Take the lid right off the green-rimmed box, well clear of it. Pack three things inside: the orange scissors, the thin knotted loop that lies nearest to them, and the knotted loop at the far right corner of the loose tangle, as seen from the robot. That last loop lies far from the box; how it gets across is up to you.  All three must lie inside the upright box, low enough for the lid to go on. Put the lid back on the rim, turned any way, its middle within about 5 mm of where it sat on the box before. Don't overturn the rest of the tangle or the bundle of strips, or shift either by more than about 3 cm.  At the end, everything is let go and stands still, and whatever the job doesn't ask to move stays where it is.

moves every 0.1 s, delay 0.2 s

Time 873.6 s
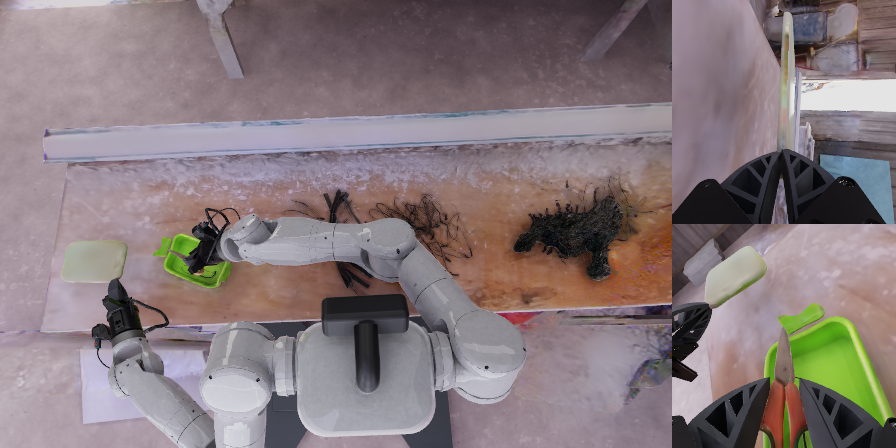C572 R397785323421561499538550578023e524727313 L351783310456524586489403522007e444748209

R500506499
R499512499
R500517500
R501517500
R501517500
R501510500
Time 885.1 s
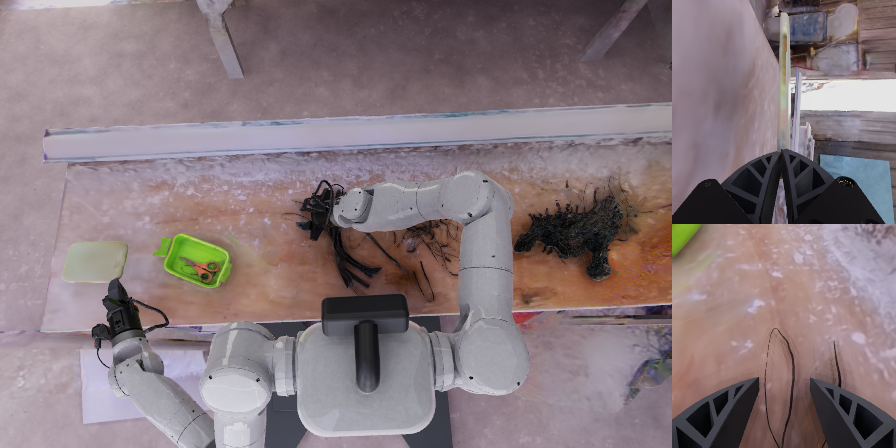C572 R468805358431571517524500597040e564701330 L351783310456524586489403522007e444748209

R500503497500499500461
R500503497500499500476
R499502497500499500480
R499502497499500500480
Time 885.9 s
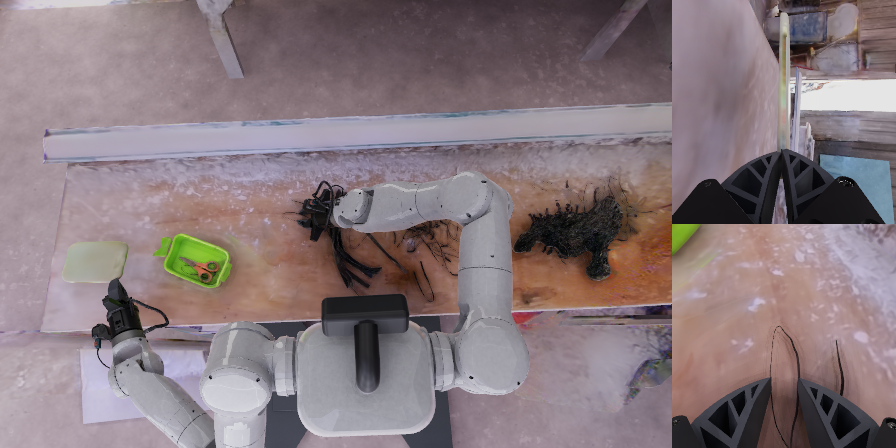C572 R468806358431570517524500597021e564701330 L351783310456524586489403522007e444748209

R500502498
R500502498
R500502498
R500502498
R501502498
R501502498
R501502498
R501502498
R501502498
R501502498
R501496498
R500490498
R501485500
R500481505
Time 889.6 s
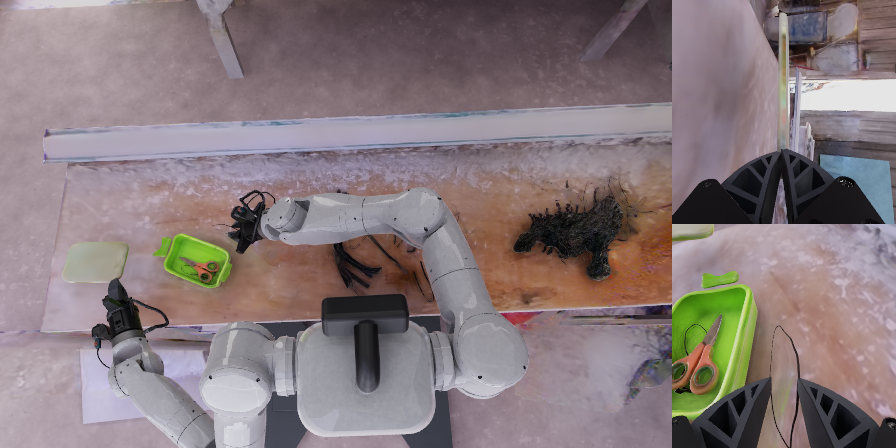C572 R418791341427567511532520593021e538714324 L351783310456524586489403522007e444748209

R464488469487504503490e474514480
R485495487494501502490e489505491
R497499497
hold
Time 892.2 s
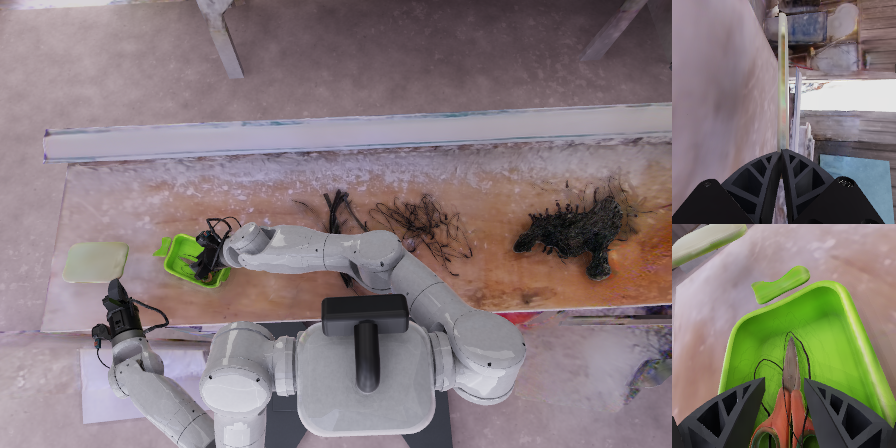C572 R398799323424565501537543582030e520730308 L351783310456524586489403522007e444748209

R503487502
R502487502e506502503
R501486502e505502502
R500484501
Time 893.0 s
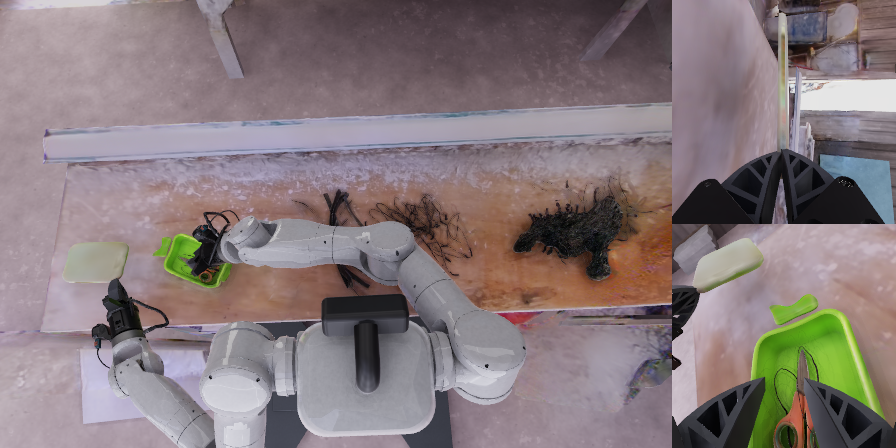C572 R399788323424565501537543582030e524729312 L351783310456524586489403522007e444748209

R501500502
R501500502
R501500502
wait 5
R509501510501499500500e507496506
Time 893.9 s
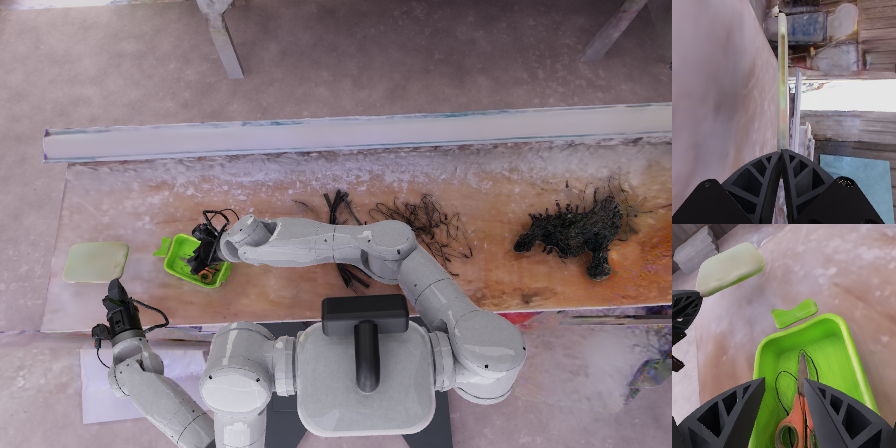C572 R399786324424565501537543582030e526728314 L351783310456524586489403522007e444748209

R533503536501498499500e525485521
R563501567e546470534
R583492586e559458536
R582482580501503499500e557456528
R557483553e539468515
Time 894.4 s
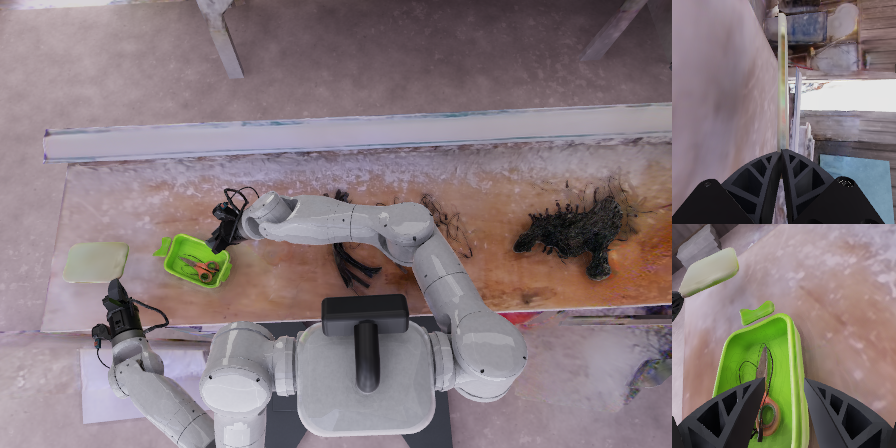C572 R415785340424565499535543583030e536721322 L351783310456524586489403522007e444748209

R524492521e516486505
R504500501
R500502496
R500501497
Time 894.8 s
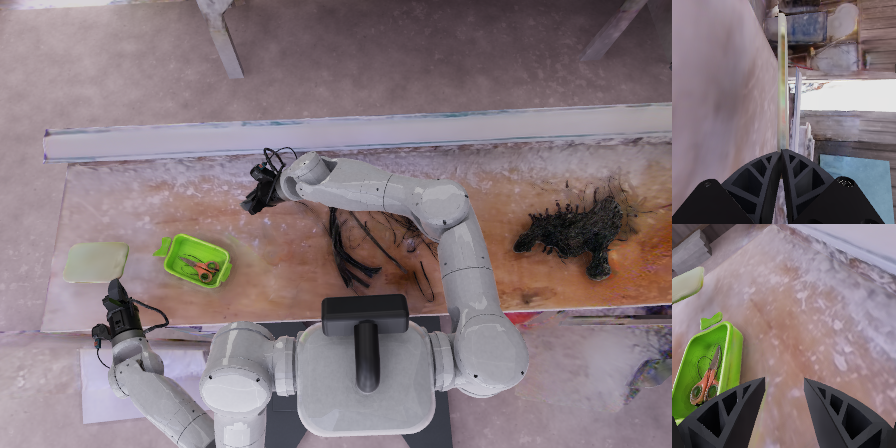C572 R433780359424565502538542582030e550710328 L351783310456524586489403522007e444748209

R500501498
hold
hold
hold
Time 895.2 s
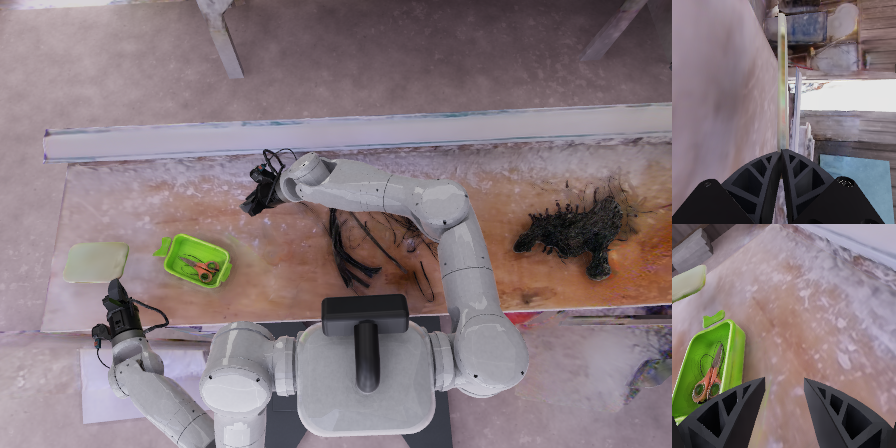C572 R433780359424565501538542582030e550710328 L351783310456524586489403522007e444748208

hold
L504501501501501501493e501499499
L515504501501503502493e504497495
L530509500501506503493e508492490
L545510499502509503493e513488485
L558511497503511503494e516485482
L567509494504512502493e518482480
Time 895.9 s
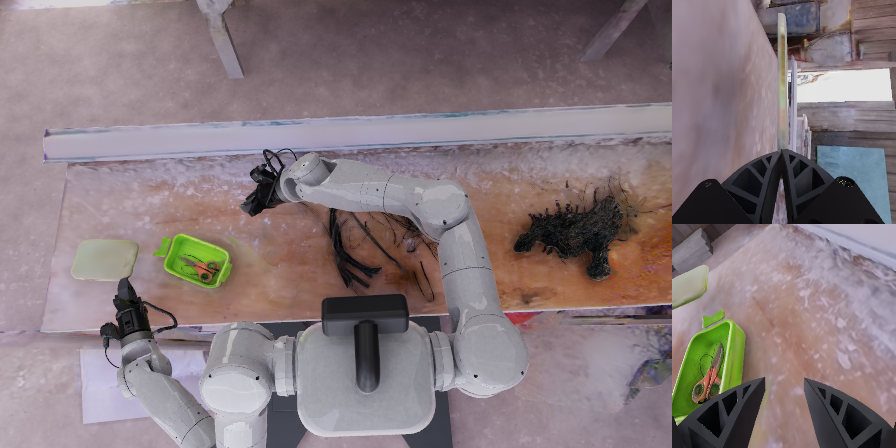C572 R433780359424565501538542582030e550710328 L359784311460520589494402520007e446746206

L572506491505512501493e519480480
L572501489507512500493e518479482
L568497487507511498494e517480484
L559495486507509497494e515482487
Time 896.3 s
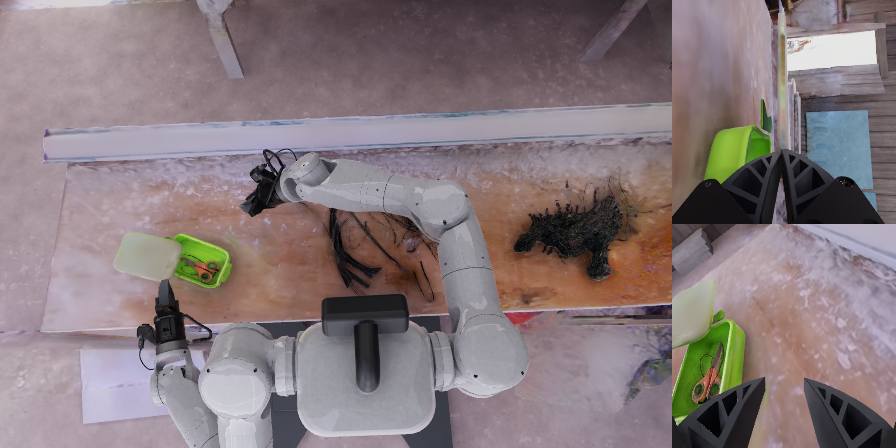C572 R433780358424565501538542582030e550710328 L387785310476511596501401512007e453739199

L545494488506507498494e512485490
L527496492503504499494e507491494
L511498497e504495497
L503499499
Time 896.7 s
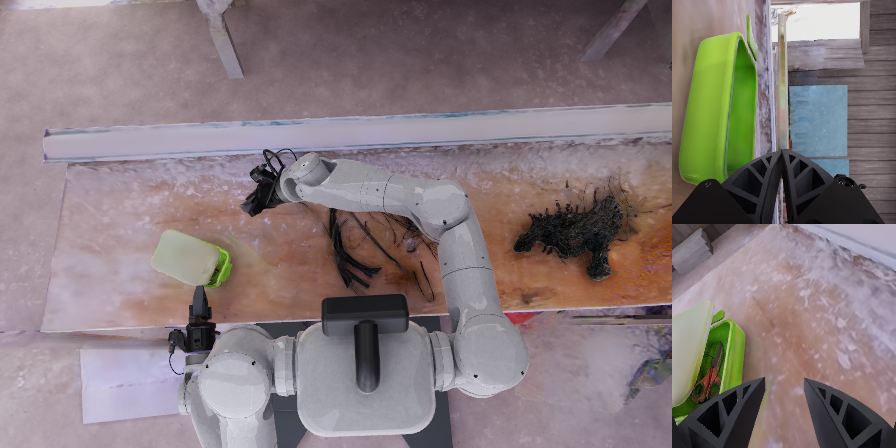C572 R433780358424565501538542582030e550710328 L408783306488502599500400502007e458733194

hold
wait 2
L501506500495500499493
L501513501490500498493
L500511500492500499493
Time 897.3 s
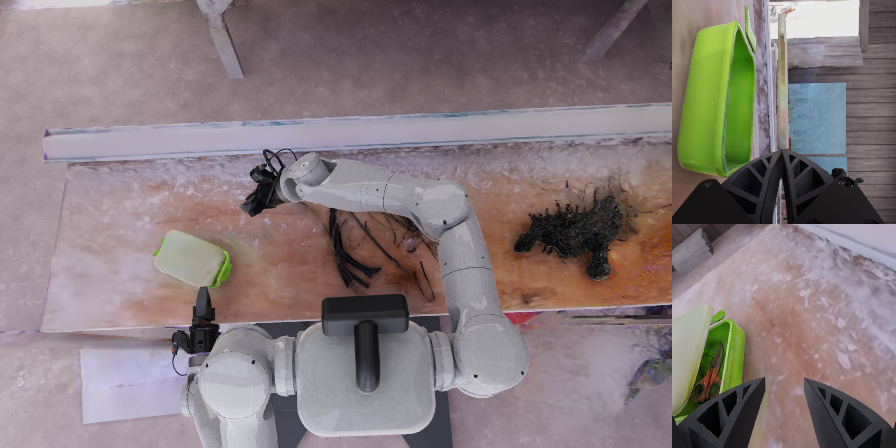C572 R433780358424565501538542582030e550710328 L410783306489503599500400503007e459732194

L500510500492500499493
L499514500489500499493
L500511500491500500493
L499509500494500500493
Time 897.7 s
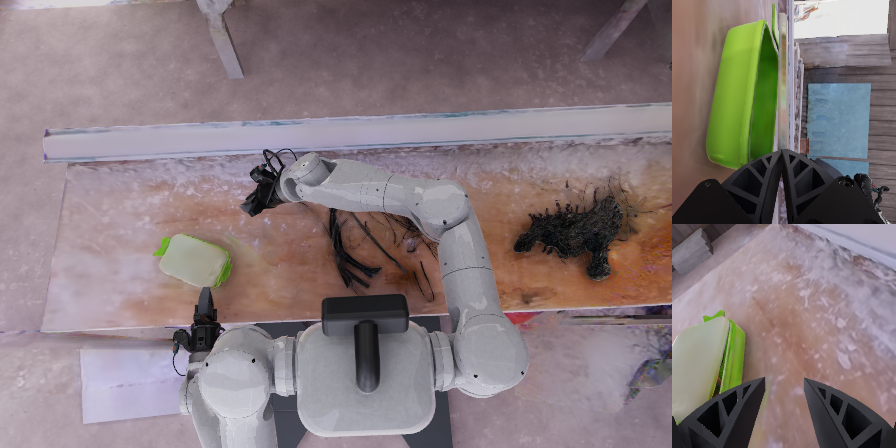C572 R433780358424565501538542582030e550710328 L410788307489516598497401516007e459731193

L498508502495500499493
L498508502493500499493
L499508500492500500493
L500506499495500500514
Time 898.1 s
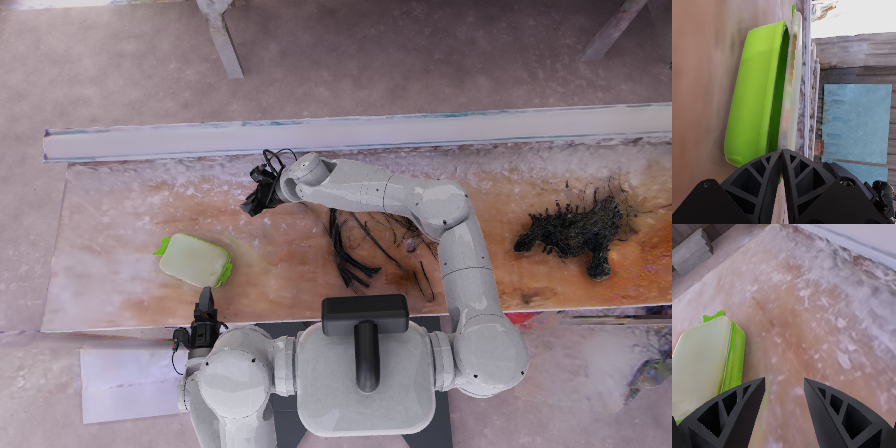C572 R433780358424565501538542582030e550710328 L410791307489525596496403525008e458730192

L500505498498501500507
L500502499
hold
L500499495499500500510
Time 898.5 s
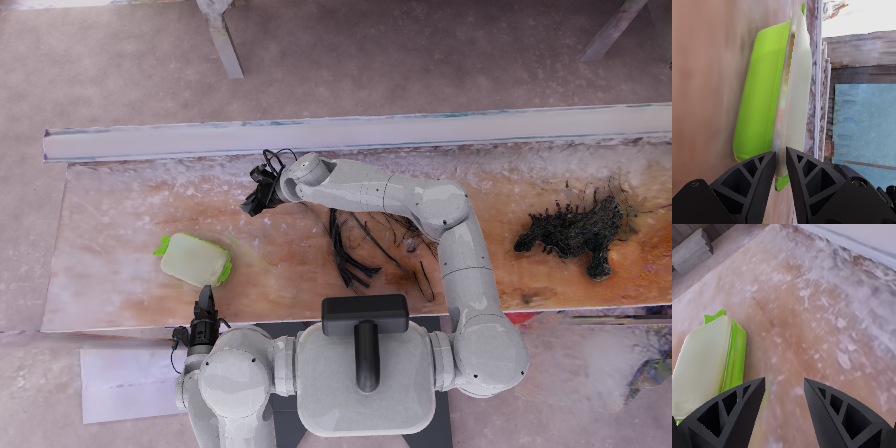C572 R433780358424565501538542582030e550710328 L409793307489530595496405530016e458729192

L501498490499500500511
L501497488500500500506
L501497489
L500498492
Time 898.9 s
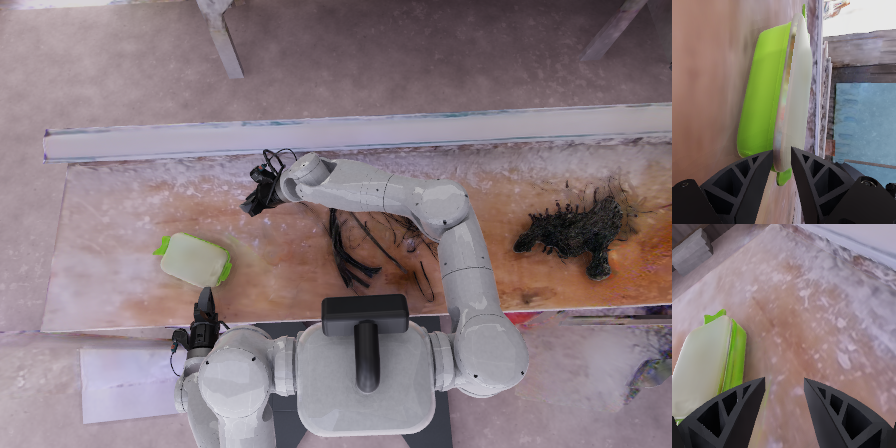C572 R433780358424565501538542582030e550710328 L410792305490531595496405530024e458728191

L500494493500500500515
L500489493500500500515
L500488493500499500508
L500488493499500500516e513493498
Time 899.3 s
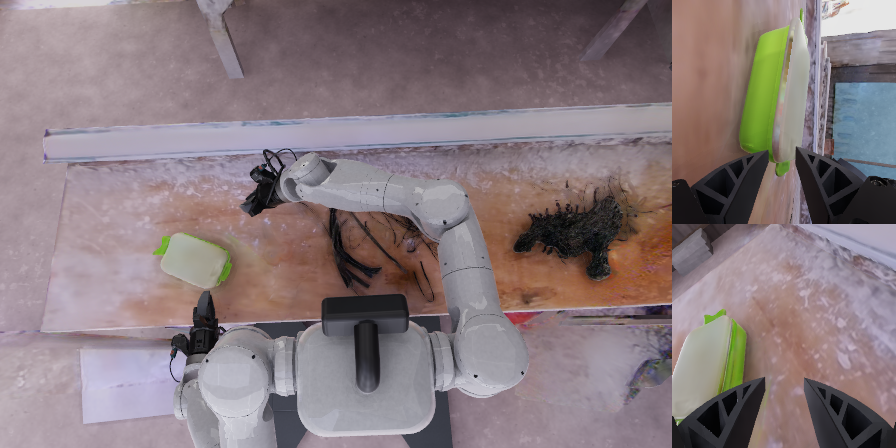C572 R433780358424565501538542582030e550710328 L410790302490530595496405530035e460725190

L500488493499500500515e514494499
L498487493500499501508
L500494496
L500498498
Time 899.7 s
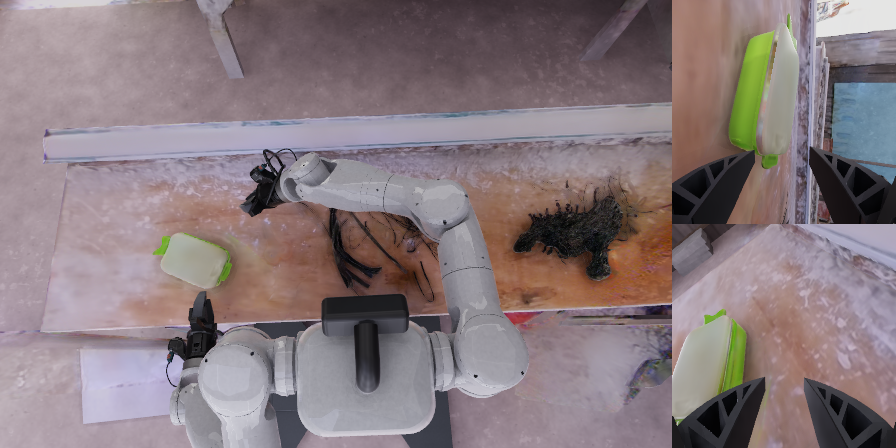C572 R433780358424565501538542582030e550710328 L410785299490531595496405531053e463722189

hold
hold
hold
hold
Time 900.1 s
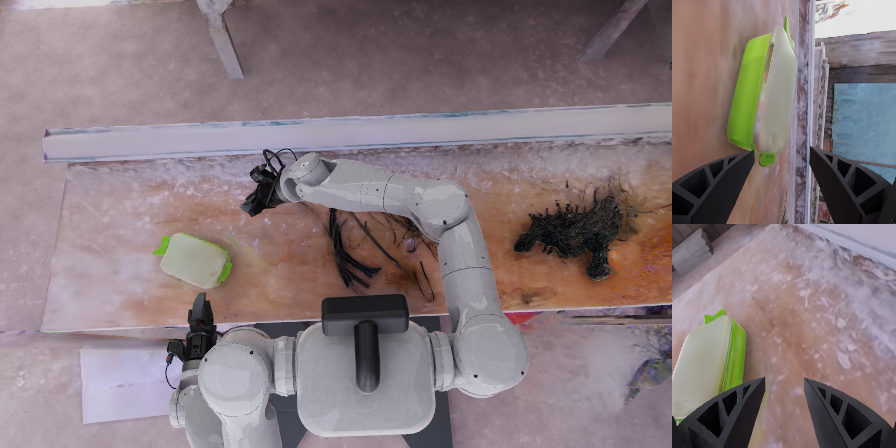C572 R433780358424565501538542582030e550710328 L410784299489531594496405531054e464721189

hold
hold
hold
hold
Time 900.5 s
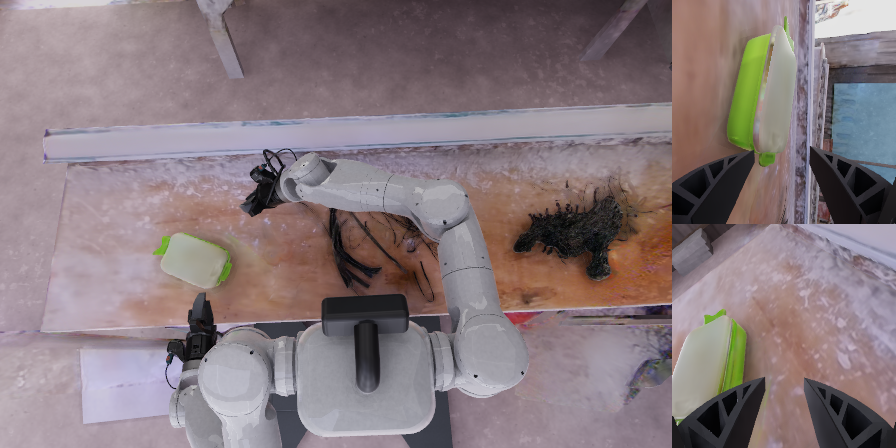C572 R433780358424565501538542582030e550710328 L410784299489531594496405531054e464721189

hold
hold
hold
hold
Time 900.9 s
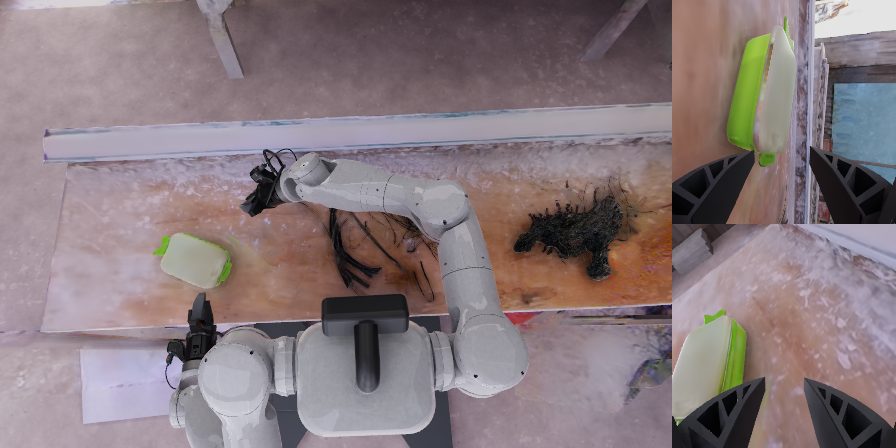C572 R433780358424565501538542582030e550710328 L410784299489531594496405531054e464721189

done
